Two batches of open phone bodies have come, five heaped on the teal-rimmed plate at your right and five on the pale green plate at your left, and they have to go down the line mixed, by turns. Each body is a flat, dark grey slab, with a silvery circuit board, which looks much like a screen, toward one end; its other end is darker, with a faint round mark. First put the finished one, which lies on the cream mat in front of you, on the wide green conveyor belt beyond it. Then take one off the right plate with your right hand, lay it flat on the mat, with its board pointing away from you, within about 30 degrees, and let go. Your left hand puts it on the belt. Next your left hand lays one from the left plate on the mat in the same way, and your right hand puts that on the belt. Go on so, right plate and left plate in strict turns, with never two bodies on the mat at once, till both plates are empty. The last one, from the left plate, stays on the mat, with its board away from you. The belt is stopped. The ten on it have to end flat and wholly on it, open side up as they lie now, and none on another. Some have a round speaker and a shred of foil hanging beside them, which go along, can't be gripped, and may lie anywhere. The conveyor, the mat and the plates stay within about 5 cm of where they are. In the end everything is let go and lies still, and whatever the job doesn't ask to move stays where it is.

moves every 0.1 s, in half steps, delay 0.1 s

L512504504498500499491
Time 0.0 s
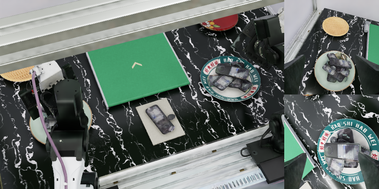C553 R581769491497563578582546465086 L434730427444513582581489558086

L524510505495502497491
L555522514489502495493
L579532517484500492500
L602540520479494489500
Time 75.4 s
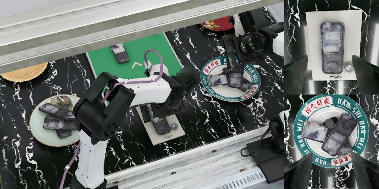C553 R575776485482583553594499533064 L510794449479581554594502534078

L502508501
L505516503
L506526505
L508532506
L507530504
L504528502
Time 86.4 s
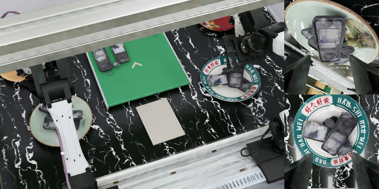C553 R575777485482583553594499533064 L431795451492589456550542576068

L495496511524514532500
L484482528530510529500
L480490526528504521500
L479496525523500516500
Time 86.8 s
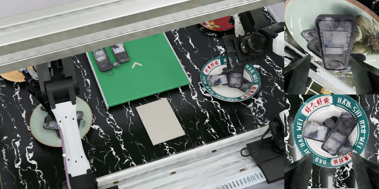C553 R575777485482583553594499533064 L432796450482590460551543574068

L483498521521500513500
L481500520519500512500
L482502518517498511500
L481502520515498510500
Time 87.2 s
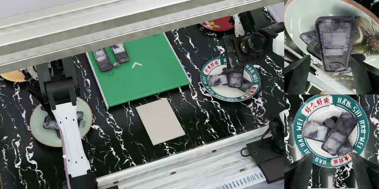C553 R575777485482583553594499533064 L432796450482591462551542576068

L481502520513500509500
L481502520513500511500
L483502521513500511500
L484502519513500511500
L482502518513498509500
L482502518513498509500
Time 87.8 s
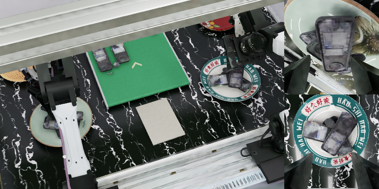C553 R575777485482583553594499533064 L432796450481591463550541576068

L484500519511500510500
L487500518509500509500
L496494509
L504490500
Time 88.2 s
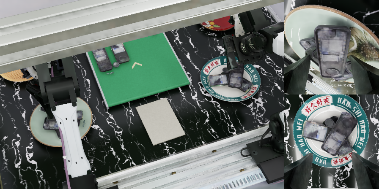C553 R575777485482583553594499533064 L429798453475592468548540578068

L509490496
L509490496498500495500
L509490496498500495500
L509490496498500495500
L509490496
L507492499
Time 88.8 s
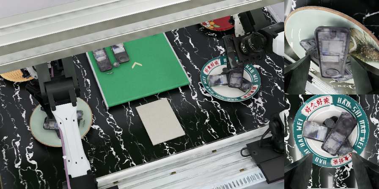C553 R575777485482583553594499533064 L429797452476591467548540578068

L504492502
L501494503
L500496504
L499498502
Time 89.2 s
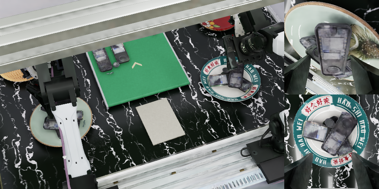C553 R575777485482583553594499533064 L430797452478592467549540578068

L499496502
L497496501
L499498502
hold
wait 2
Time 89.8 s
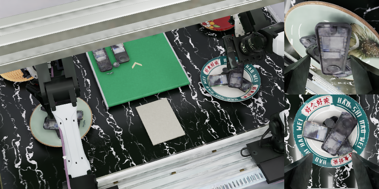C553 R575777485482583553594499533064 L430796452478592467549540578068

hold
L497500501500500500460
L497500501500500500460
L499500502500500500460
L499500502500500500460
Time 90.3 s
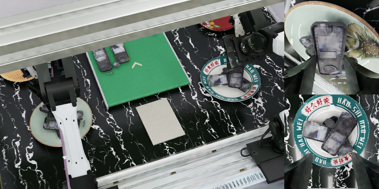C553 R575777485482583553594499533064 L430796452478592468549539578046

L500500500500500500460
L498502499500500500460
L498494499
L500488500
L500468500
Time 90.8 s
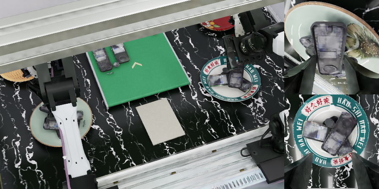C553 R575777485482583553594499533064 L430796453477592468549539578046

L499450497
L513434493498502499490
L523426489501506498490
L562436484504514497490
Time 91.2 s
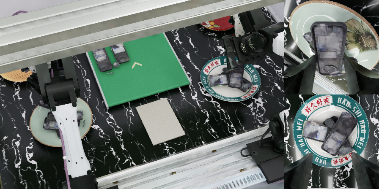C553 R575777485482583553594499533064 L429789454477593470548538579046

L594450482507524495490
L640474485513534493490
L669498480513540488490
L677520486518542487490
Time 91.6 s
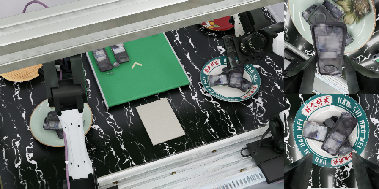C553 R575777485482583553594499533064 L446780452474595480562532571046

L676530496523538485490
L674540502527538482490
L674546506528538480490
L671554507529536479490
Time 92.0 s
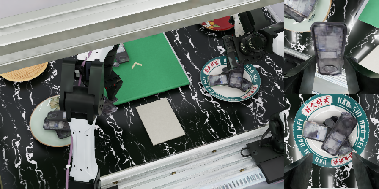C553 R575777485482583553594499533064 L473782449477597496581521555046

L668558508527536478490
L652556509522528478490
L638552511520522479490
L614550513515514483490
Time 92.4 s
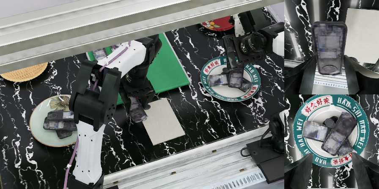C553 R575777485482583553594499533064 L499787449488599512593507536046

L598556509509508487490
L576568505504502493490
L561576504
L543578504
